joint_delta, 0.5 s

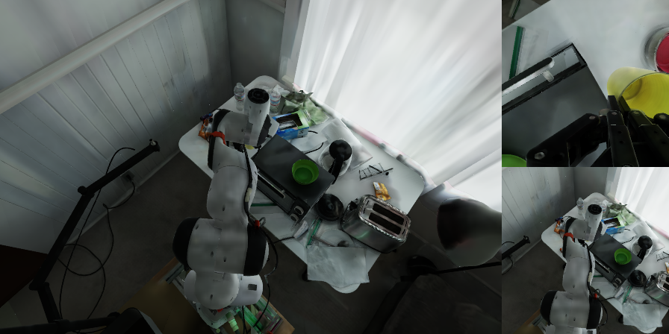R joints 41 -2 -7 -115 3 120 60, 476 331 320, 6 12 -99, 46 88 13, 5. Camera 40 -86 1268, 32 32 -89, 70 -72 0

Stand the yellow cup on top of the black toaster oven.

R459515455553503450430495
